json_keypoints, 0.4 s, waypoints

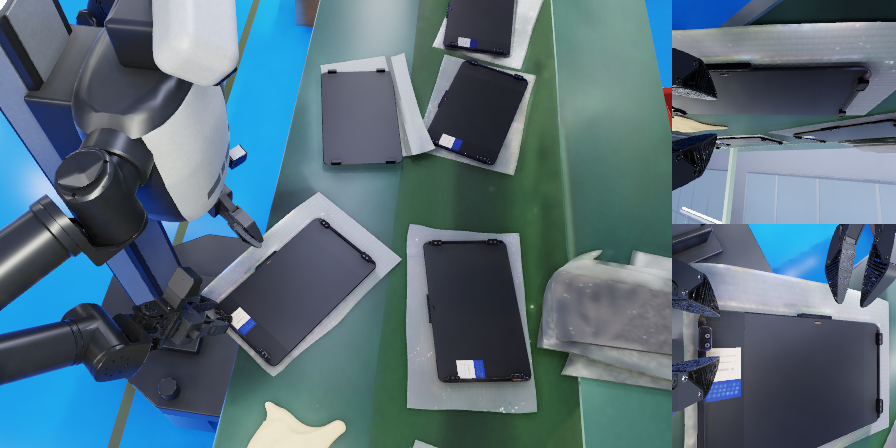R 81 -175 30, 36 53 -77, 82 -57 0, 39. L 133 -12 73, 79 -55 -27, 23 -15 96, 33. Camera 404 -660 1242, -7 52 -85, 99 14 0
{"right": {"points": [37.8, -239.2, 121.5, 56.9, -158.6, 29.7, 105.8, -192.3, 29.5]}, "left": {"points": [37.5, 53.5, 105.3, 138.5, -16.1, 98.0, 126.6, -8.1, 47.3]}}

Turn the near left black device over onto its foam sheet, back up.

{"right": {"points": [39.7, -241.6, 117.6, 59.0, -161.3, 25.8, 107.1, -194.4, 25.6]}, "left": {"points": [37.5, 53.5, 105.3, 138.4, -16.1, 97.6, 126.6, -8.1, 47.5]}}
